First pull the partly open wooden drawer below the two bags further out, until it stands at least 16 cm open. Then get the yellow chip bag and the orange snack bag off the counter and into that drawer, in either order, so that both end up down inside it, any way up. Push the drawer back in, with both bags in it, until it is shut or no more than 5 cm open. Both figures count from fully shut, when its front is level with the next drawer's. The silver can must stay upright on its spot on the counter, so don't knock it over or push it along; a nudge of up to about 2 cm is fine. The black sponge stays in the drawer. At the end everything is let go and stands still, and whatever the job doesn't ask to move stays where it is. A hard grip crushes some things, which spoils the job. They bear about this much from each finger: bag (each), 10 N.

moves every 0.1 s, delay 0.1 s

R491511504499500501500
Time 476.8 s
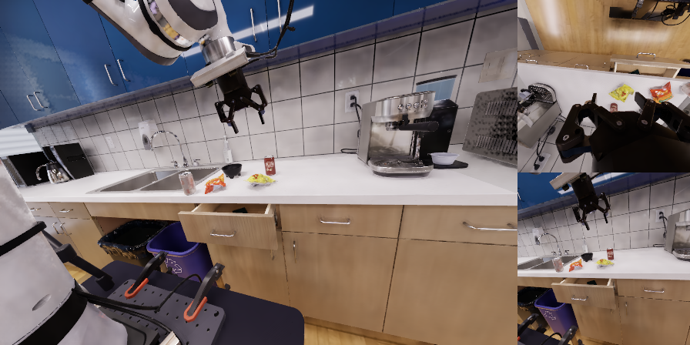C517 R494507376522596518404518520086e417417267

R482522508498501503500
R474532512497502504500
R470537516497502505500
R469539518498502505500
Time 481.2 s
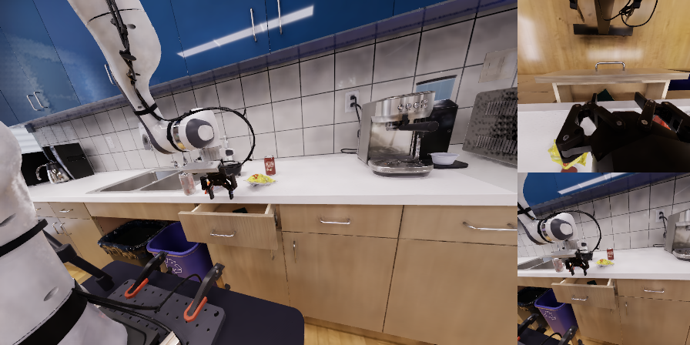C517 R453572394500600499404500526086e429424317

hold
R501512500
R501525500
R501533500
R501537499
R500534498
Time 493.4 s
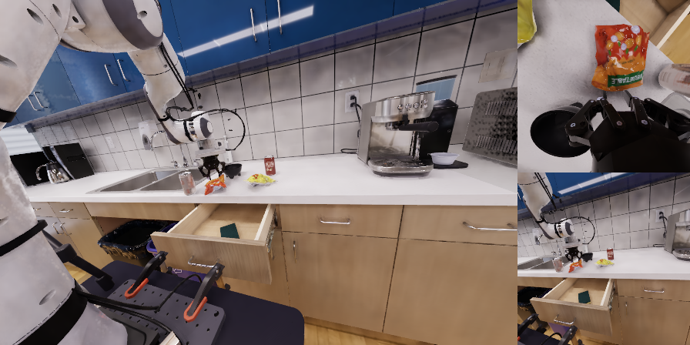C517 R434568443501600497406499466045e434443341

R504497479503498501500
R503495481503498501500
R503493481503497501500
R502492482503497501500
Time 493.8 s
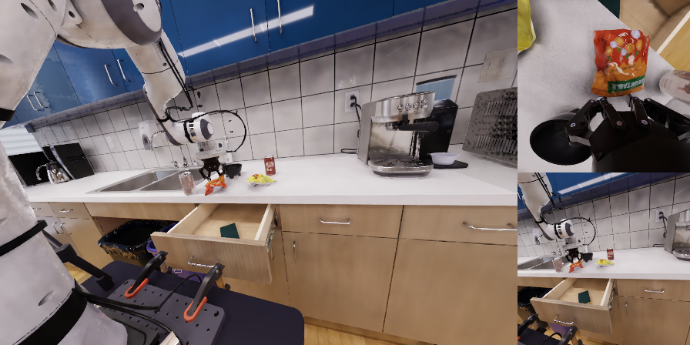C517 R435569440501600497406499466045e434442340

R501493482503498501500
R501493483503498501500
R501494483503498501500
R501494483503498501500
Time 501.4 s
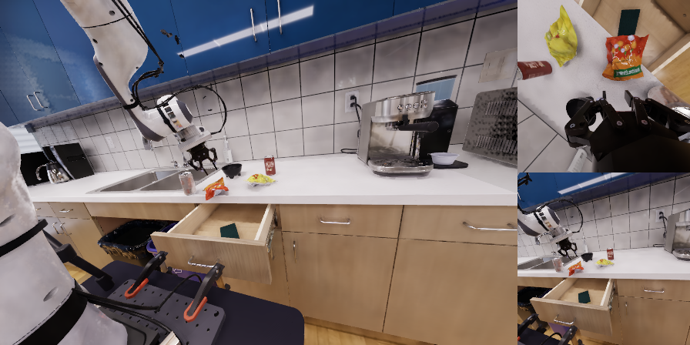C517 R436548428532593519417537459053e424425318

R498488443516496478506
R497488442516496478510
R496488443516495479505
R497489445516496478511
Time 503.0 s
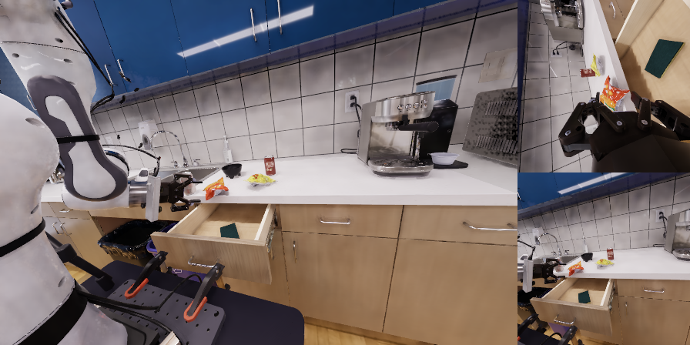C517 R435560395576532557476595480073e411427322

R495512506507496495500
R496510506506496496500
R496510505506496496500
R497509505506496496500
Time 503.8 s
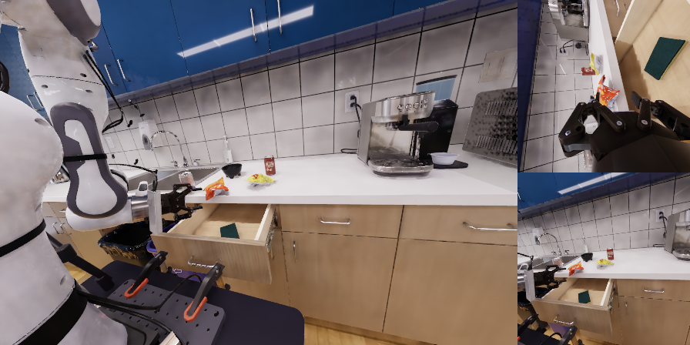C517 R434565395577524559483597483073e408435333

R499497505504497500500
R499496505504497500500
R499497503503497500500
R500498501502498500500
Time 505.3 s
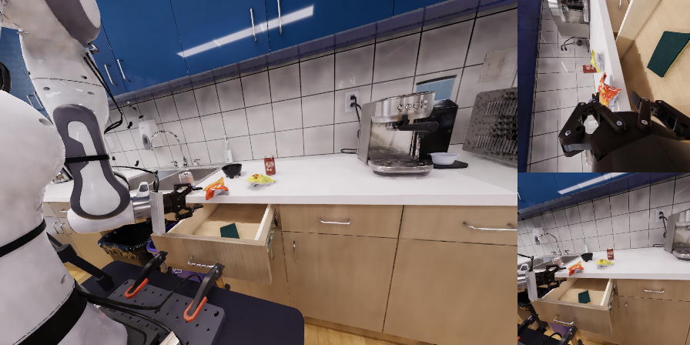C517 R435565397575521563484598486073e407435333

R515501513
R514502514
R514503515
R512505512
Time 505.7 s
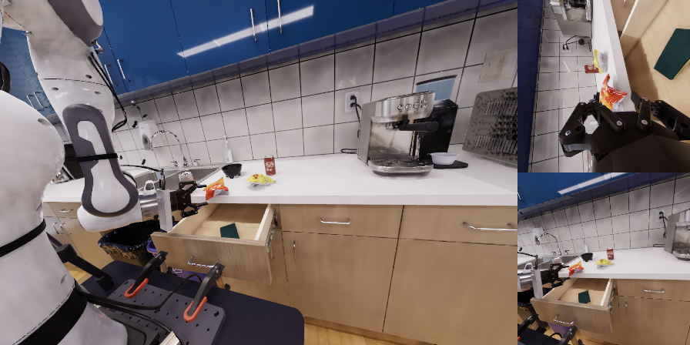C517 R439563400575519564486598488073e409435334

R510506510498502502500
R509507510498501502500
R508507510497501502500
R507508509497501503500
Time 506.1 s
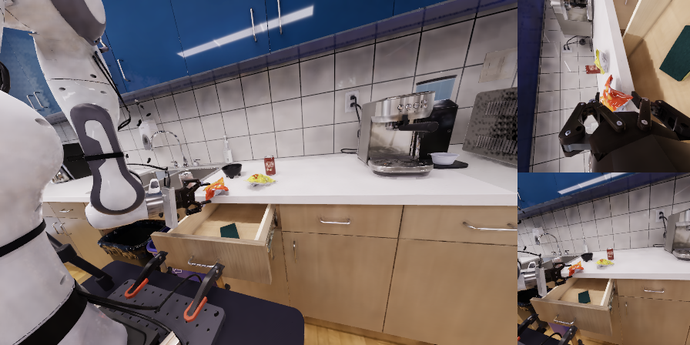C517 R442563402575518564486598489073e410435334

R507508509497502503500
R508508509497501502500
R508508509497501502500
R506508508497501502500
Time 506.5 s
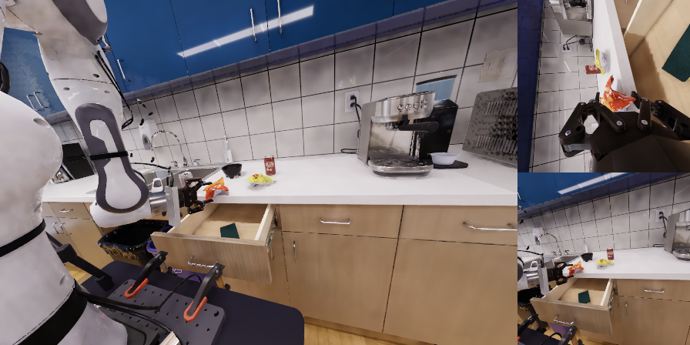C517 R443563403575518564486598489073e411435334

R504508506497502502500
R502508505497502502500
R502508505497501502500
R502508504497501502500
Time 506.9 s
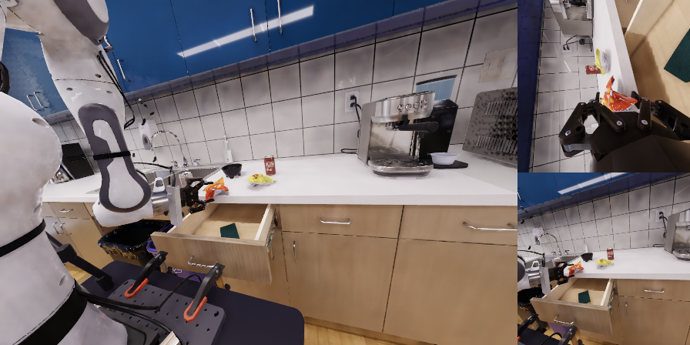C517 R444563404575518564486598489073e411436335

R502508504497501502500
R502507504497501502500
R501505503
R500502502
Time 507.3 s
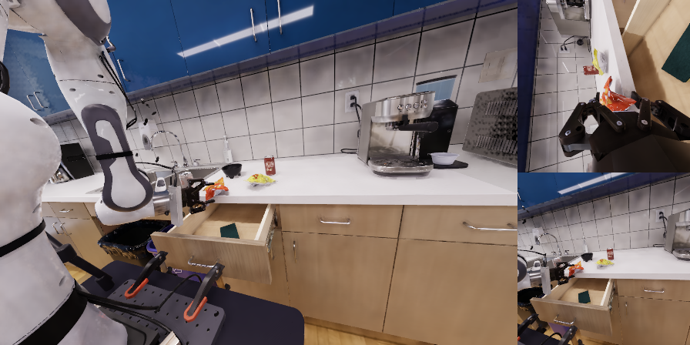C517 R445565405575521563484598487073e412436335

hold
hold
R498500499
hold
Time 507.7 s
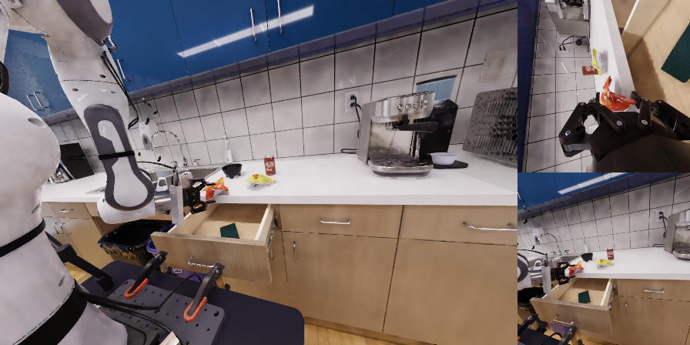C517 R445565405575522562483598486073e412436335

hold
hold
hold
hold
R501499499500500499467
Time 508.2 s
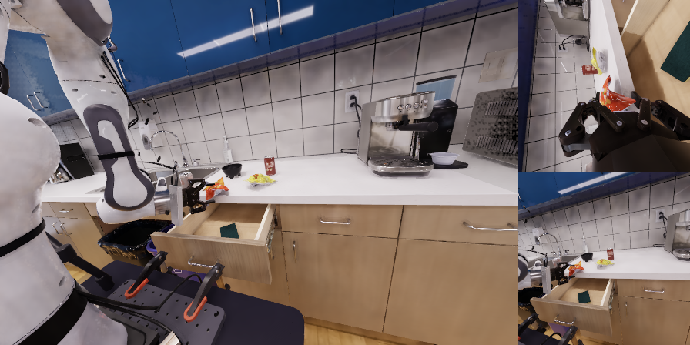C517 R444565405575522563483598486073e412436335

R500499499500500499467
R500499499500500499471
R500499499500500500481
R500499499500500500492
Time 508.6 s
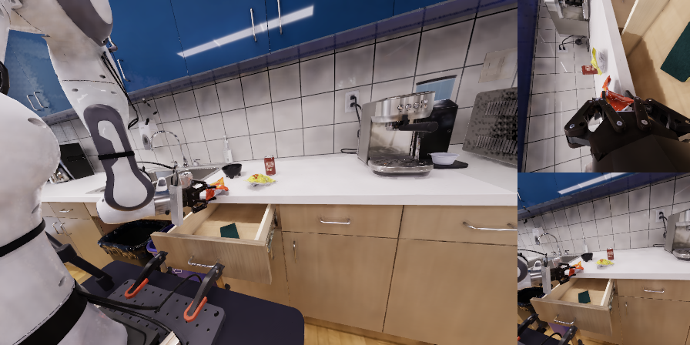C517 R444565405575522563483598486041e412436335

hold
hold
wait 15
R501499501500501500495
R501499501500500500495
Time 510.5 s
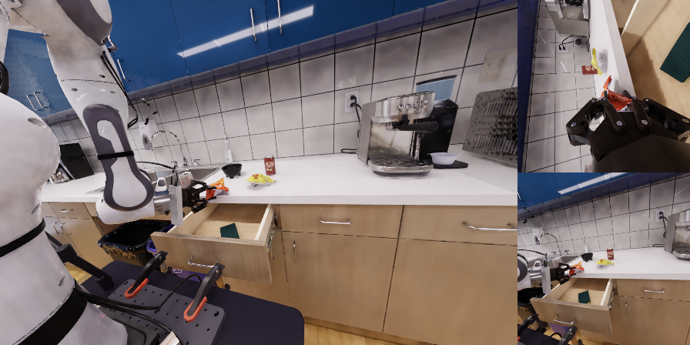C517 R444565405575522563483598486040e412436335

hold
hold
hold
hold
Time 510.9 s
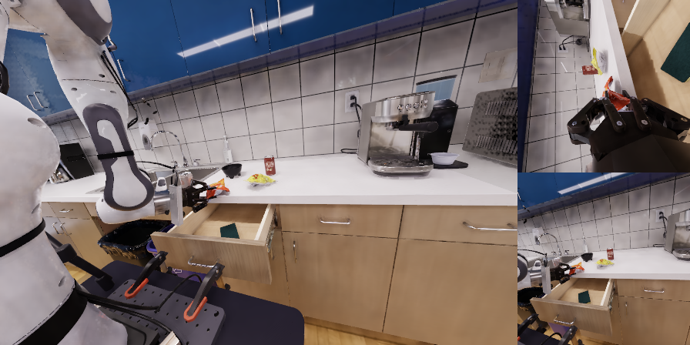C517 R444565405575522563483598486036e412436335

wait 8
R500494499500501500500
R499489499500501501500
R499484498500502502500
R499481496499502502500
R500484495499503502500
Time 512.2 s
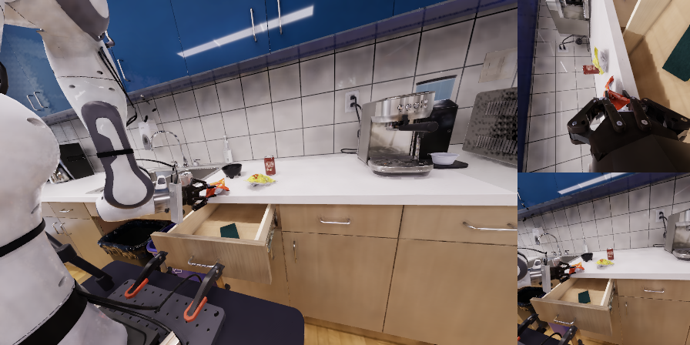C517 R444563406575522563483597486036e413434333

R500488494
R500493494
R500497494
R500499494
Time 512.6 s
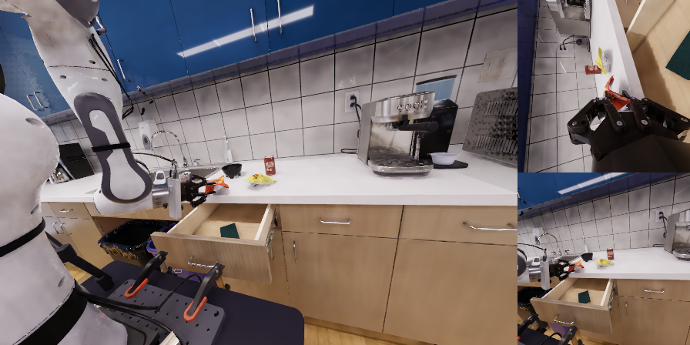C517 R444560405575523562482597485036e413431329

R499500495
R499499497
R499498498
hold
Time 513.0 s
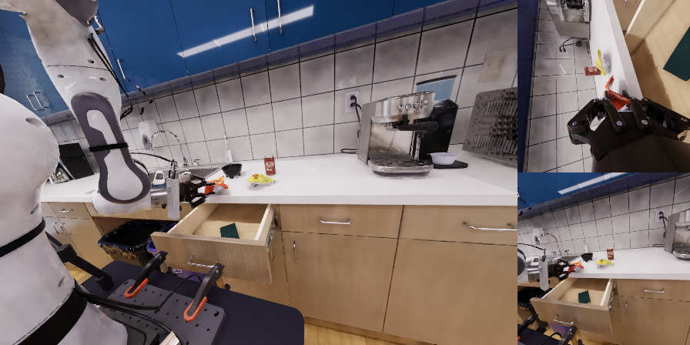C517 R444560404576524561481597485036e413431329

hold
hold
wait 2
R500499492499503503500
R501497483498506506500
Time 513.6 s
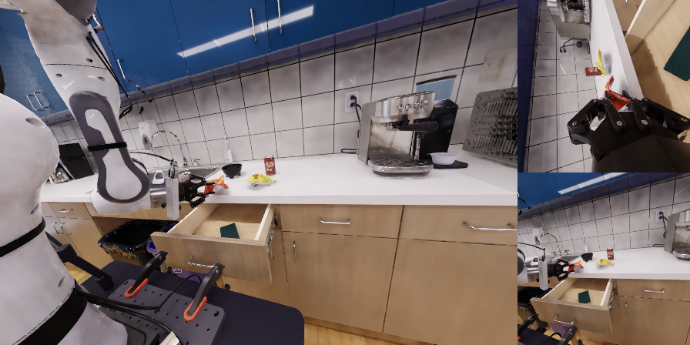C517 R444560403576524560480597485036e413430327

R501494472496509511500
R501489465495512514500
R501486460494514516500
R502483458494514517500
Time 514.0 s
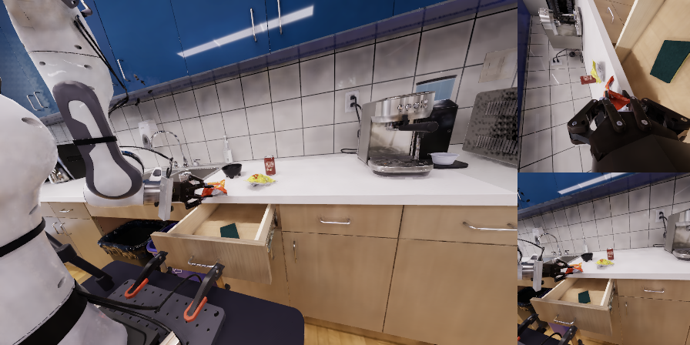C517 R444560394579538548466593483036e414426320

R505487460494514517500
R508492462494514517500
R516507467494514516500
R522519471494514516500
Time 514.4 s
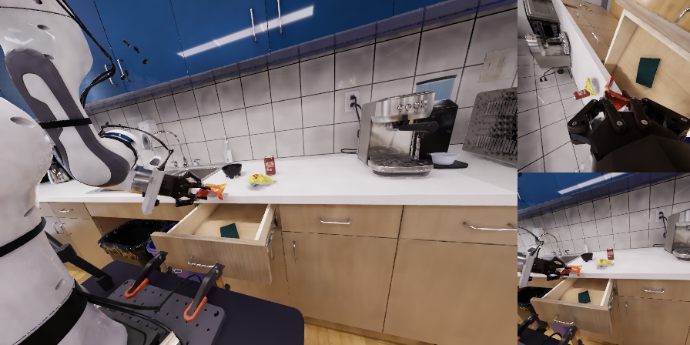C517 R445558383577555533447583484036e416420307

R523523478495512512500
R525530484495511511500
R525536489495511511500
R526543491494511511500
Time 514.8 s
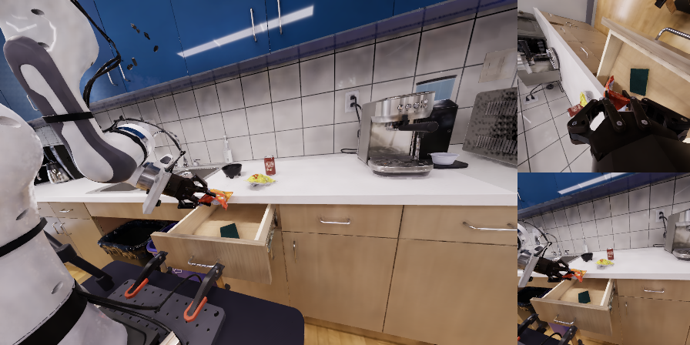C517 R451564377572566523435575488036e419419306

R527549494493511511500
R526551498494510511500
R522544502495507508500
R519542504496505506500
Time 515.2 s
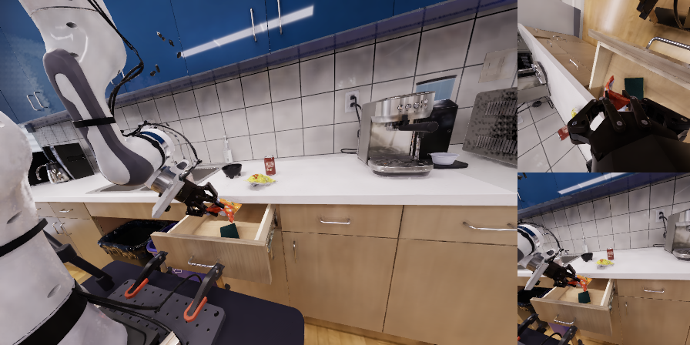C517 R457574373565575511426566492036e423422313

R515538505497503504500
R513535505498502502500
R512531504498502501500
R511528504
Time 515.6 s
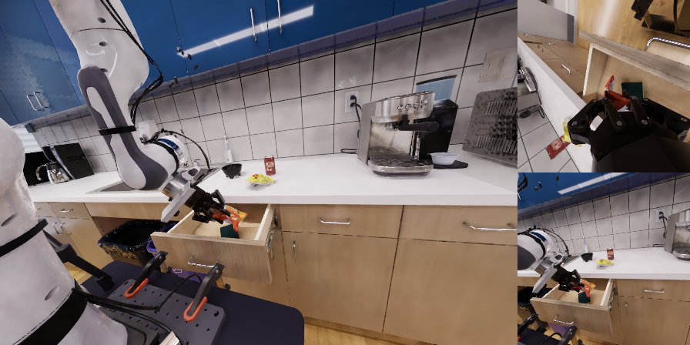C517 R460581373563578507423563492036e427426320

R510525504500502501500
R509523504
R509522504
R509521503500501501500
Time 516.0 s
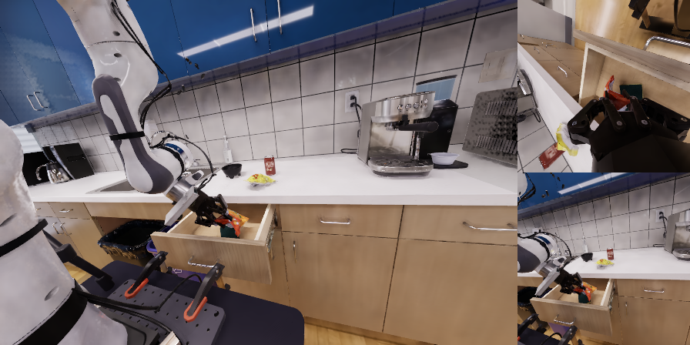C517 R460585373562579506422562492036e428428324

R509521503
R509519503
R509516503
R508514503
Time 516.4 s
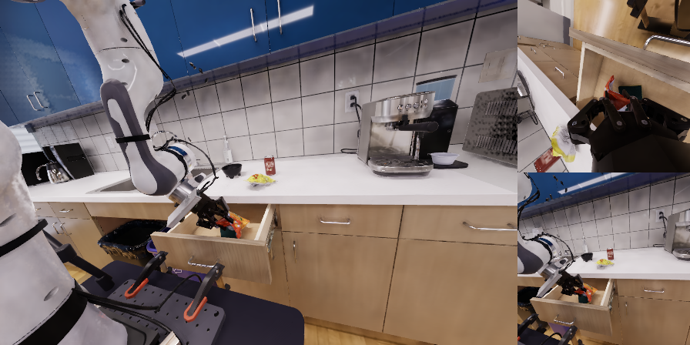C517 R461588373561579505421561492036e430430326

R508512503
R507511503
R506510502
R504507502
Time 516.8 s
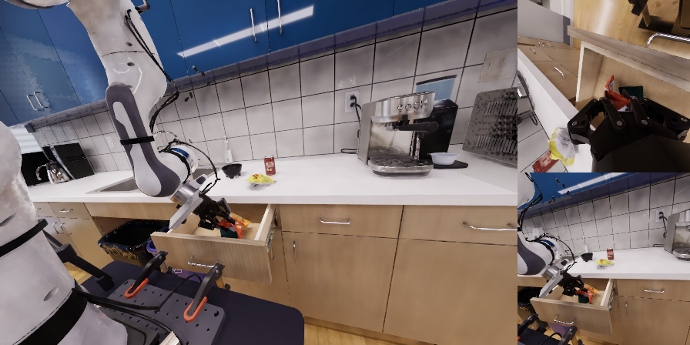C517 R463590373561579505421561493036e430431328

R501504502
hold
R499499501
R499497500
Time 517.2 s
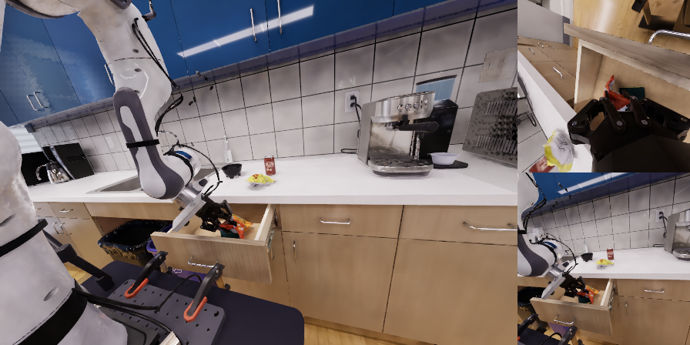C517 R463592374561579505421561493036e431432330

R499497500
R499497500
R499497500
R499497500
R499497500
R500497499
R500497499
R501497499
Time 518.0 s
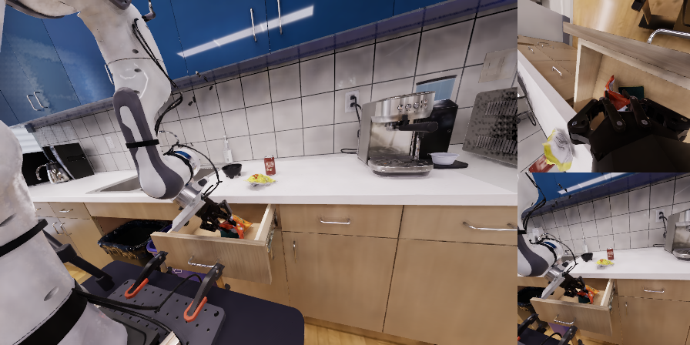C517 R463591374561579505421561493036e431432330

R501498498
R500498498
R500499497
R500499497
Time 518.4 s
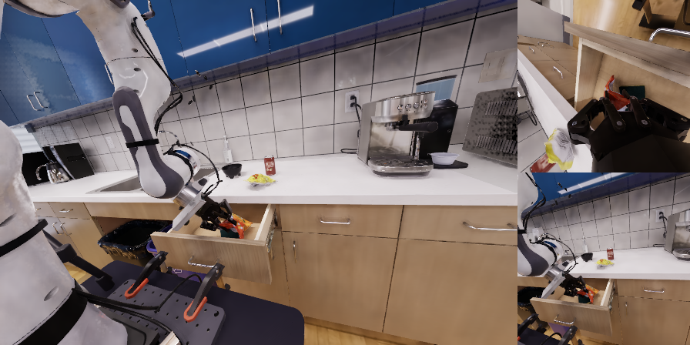C517 R463591374561579505421561493036e431432329

R500500498
hold
hold
hold
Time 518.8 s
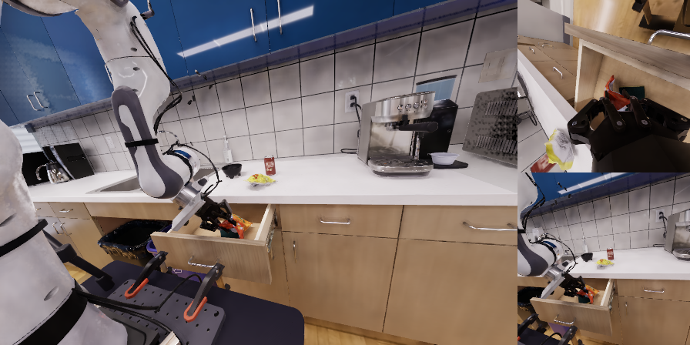C517 R463591374561579505421561493036e431432329

R500500500500501500525
R500500500500501500525
R500500500500501500521
R500500500500501500511
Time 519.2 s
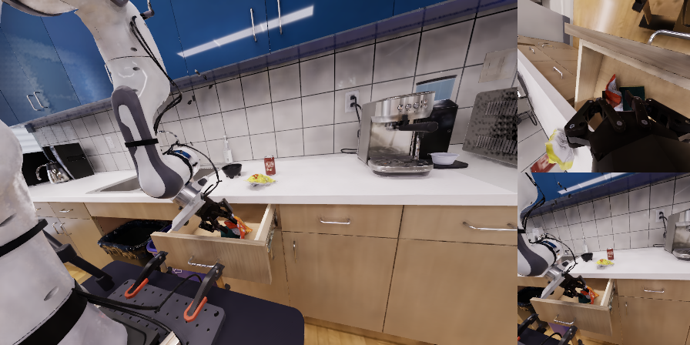C517 R463591374561579505421561493059e431432329

hold
hold
hold
hold
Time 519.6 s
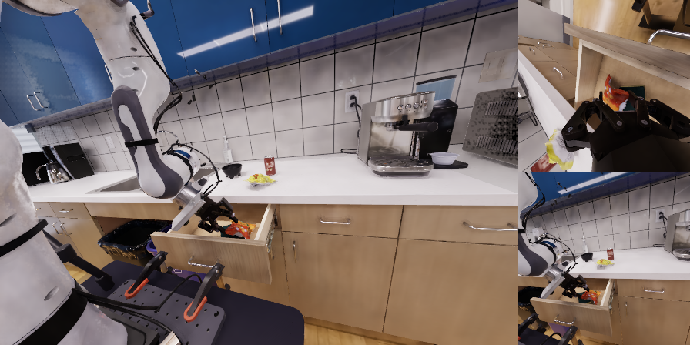C517 R463591374561579505421561494061e431432329

hold
hold
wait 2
R492490500
R484480499
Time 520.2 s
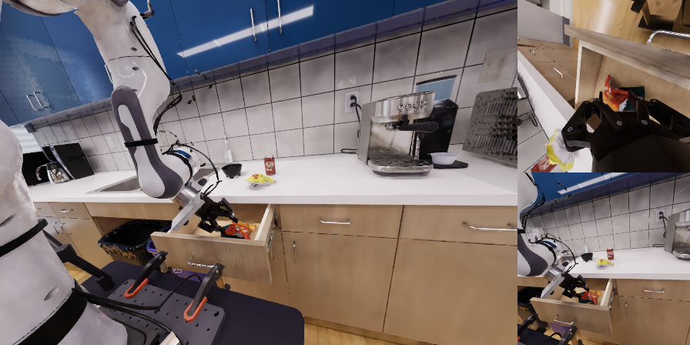C517 R463591374561579505421561495061e430431328

R476469498
R472461496
R474459494
R478461493499497498500
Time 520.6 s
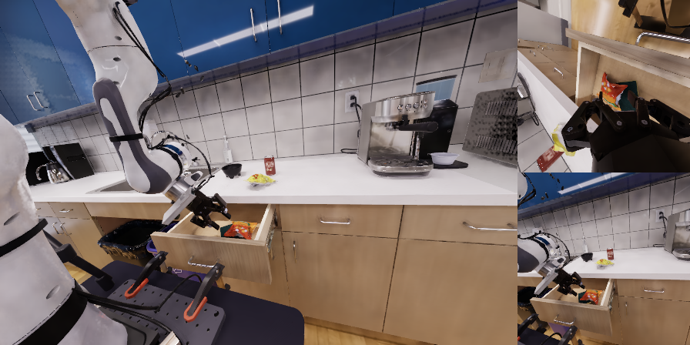C517 R456585375560580504420560496061e427428324

R487472492499498498500
R495482493499498498500
R501491494
R503496495
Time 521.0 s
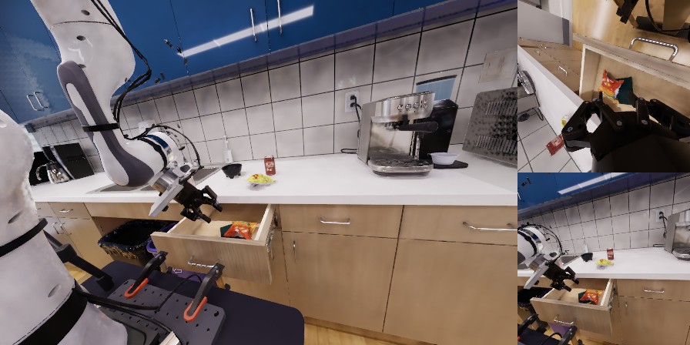C517 R451576374560580506420560496061e423423315

R503499496
R503499497
R502499498
hold
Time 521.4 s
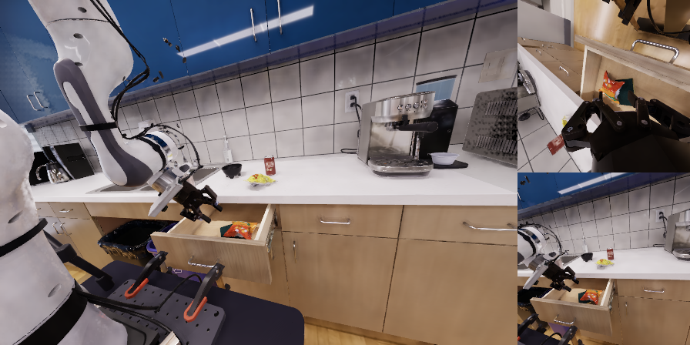C517 R451576373561579505421561494061e423423315

hold
hold
hold
hold
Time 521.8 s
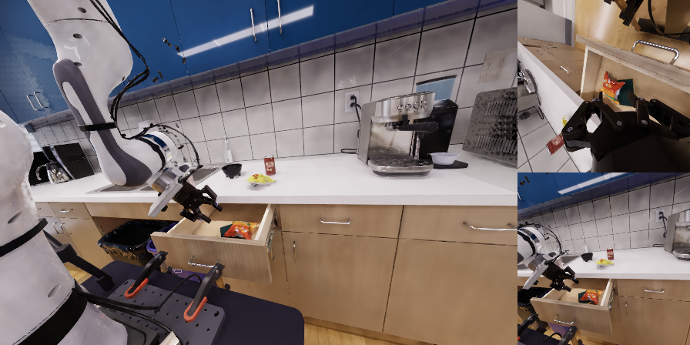C517 R451576373561579505421561493061e423423315

hold
hold
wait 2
R503492505500502505500
R506484510500505509500
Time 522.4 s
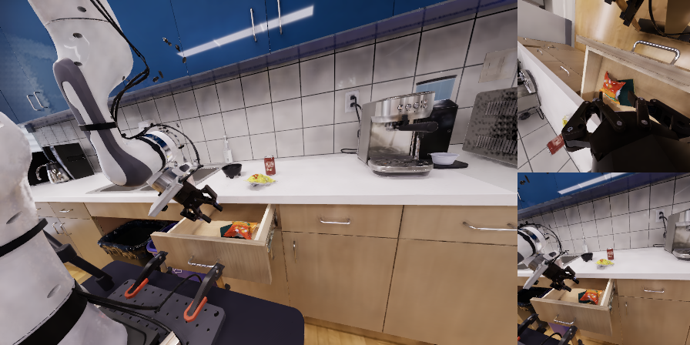C517 R452576373561579505421561494061e423422314

R511473518501508515509
R515464526503509520509
R519460531504510522512
R521458533504510523506
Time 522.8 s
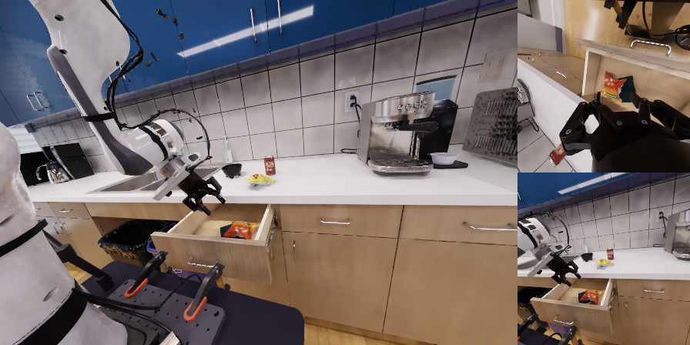C517 R455567377547588498412547503071e424420306

R522462534504511523510
R521466536504511522506
R524474539504510519507
R527480541503510516500
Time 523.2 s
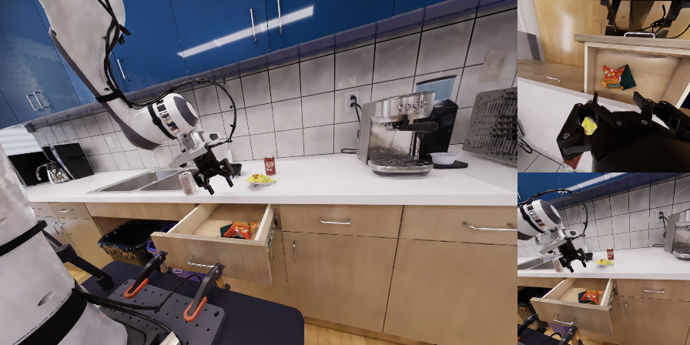C517 R461555386524597497404524516082e425418300

R524487535501508512500
R526495537500508509500
R528502541499508507500
R532505545499509506500
